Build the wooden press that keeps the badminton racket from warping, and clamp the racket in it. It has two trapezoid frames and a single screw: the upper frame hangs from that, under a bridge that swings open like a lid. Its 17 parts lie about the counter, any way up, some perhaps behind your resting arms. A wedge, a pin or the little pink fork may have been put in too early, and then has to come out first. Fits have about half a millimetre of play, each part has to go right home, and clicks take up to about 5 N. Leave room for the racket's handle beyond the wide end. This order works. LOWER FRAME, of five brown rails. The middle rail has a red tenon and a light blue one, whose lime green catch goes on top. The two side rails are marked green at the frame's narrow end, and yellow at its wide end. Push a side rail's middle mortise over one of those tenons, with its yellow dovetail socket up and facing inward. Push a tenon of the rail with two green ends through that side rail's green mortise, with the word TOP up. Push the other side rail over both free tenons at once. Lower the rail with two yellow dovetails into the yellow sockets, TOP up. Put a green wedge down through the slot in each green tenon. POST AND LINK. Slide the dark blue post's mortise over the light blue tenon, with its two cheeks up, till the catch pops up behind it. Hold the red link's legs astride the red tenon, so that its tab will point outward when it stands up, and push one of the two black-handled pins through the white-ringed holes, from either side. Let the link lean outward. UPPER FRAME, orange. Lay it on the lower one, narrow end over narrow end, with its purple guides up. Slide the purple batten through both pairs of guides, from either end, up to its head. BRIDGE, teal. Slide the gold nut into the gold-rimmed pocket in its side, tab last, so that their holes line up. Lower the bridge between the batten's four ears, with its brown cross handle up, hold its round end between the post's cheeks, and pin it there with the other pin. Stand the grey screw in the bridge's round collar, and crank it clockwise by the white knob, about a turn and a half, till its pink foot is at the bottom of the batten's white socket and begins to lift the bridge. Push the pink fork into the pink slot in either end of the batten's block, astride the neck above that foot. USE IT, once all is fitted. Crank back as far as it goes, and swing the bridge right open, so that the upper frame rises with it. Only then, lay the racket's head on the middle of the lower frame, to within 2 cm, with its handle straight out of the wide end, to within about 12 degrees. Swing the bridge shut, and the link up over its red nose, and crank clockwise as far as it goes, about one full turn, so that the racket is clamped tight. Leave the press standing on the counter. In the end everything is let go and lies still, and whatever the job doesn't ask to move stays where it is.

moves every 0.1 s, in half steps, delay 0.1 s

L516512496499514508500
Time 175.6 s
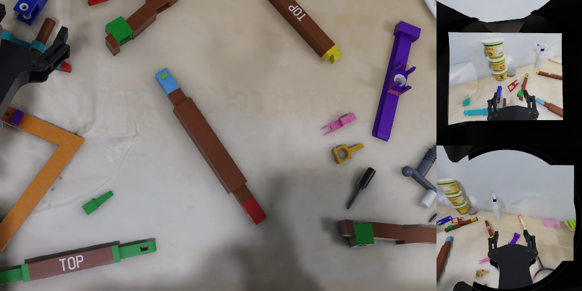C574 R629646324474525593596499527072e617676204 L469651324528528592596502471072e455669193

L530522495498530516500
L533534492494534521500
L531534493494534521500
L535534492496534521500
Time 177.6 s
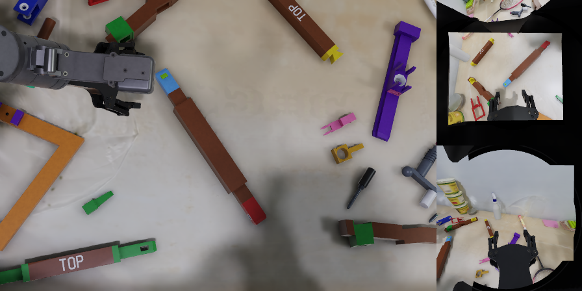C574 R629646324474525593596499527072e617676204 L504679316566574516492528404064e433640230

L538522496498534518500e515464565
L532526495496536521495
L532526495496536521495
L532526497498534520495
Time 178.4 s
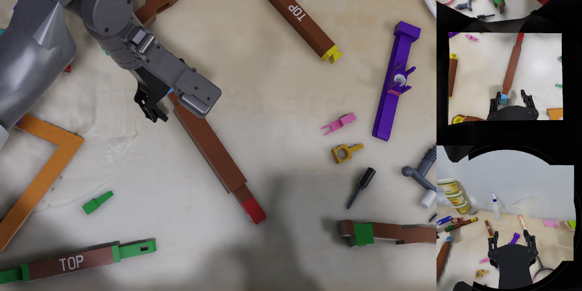C574 R629646324474525593596499527072e617676204 L518690313543589484440515421058e444624257

L522520498498528516500e551452549
L514516500500522514500
L506508501501512508500
L506508499499508506500
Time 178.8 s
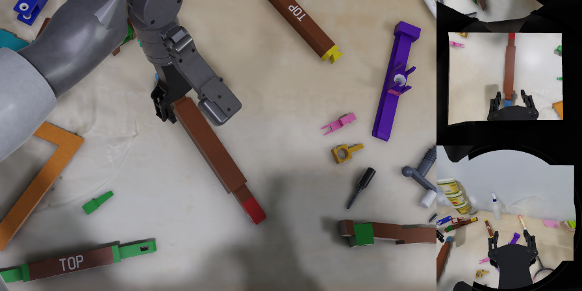C574 R629646324474525593596499527072e617676204 L523694312530592476426507433058e454616266

L506510499499510508500e528468519
L510510499499512508500e535466522
L506508503501512508500
L508508501501512508500
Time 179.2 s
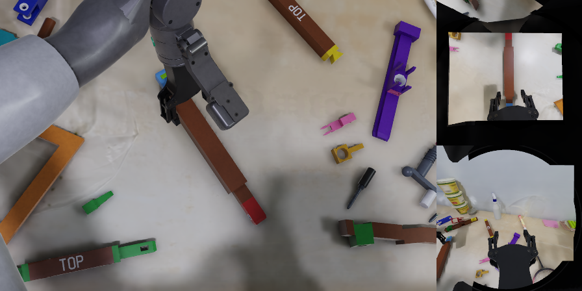C574 R629646324474525593596499527072e617676204 L525696311524593473421503439058e459612269

L508508499499512508500
L504504500498506504500e521478512
Le511480505
L492500505
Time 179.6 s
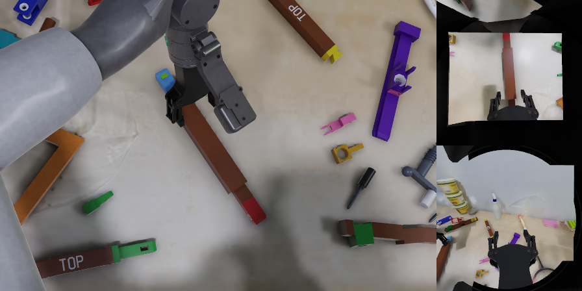C574 R629646324474525593596499527072e617676204 L526697311520594471418500443058e463610271

hold
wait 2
L502520500
L504536498
L503540492
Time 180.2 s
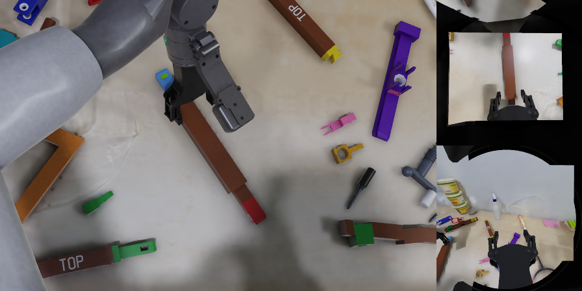C574 R629646324474525593596499527072e617676204 L526699311519594472418500443058e464609272

L501524494e513484507
L502520496e515476506
L496518500
L498518496
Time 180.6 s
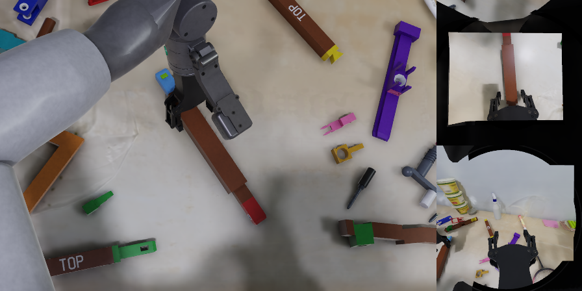C574 R629646324474525593596499527072e617676204 L527704310520594472418500443058e466608273

L502518496
L502518496e515488504
L502516496e517484506
L496514500
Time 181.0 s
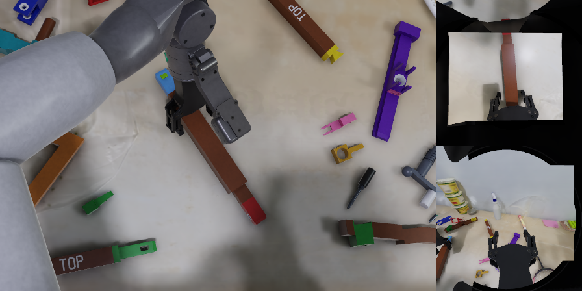C574 R629646324474525593596499527072e617676204 L527708310520594472418500443058e468608273

L498510500
L502506498500500500464
L500502498500500500464
L500502498500500500475
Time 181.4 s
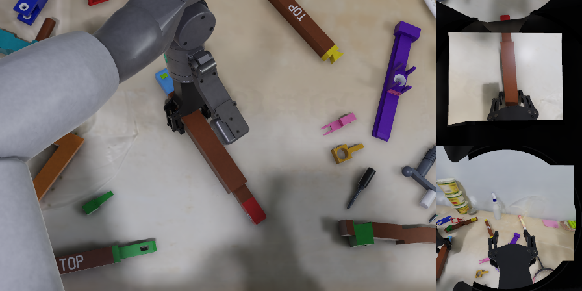C574 R629646324474525593596499527072e617676204 L527709310519594472418500443040e469607274

L500502496500500500489
L502502496500500500489
L502502496500500500489
hold
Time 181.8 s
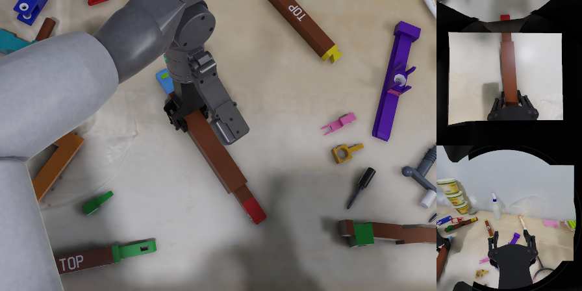C574 R629646324474525593596499527072e617676204 L527709310519594472418500443034e469607273

hold
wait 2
L504470500500502500490
L506436501500504500490
L526440513502514500490
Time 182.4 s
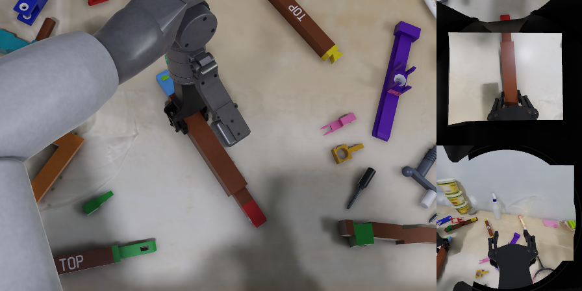C574 R629646324474525593596499527072e617676204 L527706309518594471417499444034e470606274

L542466520502522498490
L548494517500524498490e570492519
L540504516502520500490e568492515
L526506517504516502490
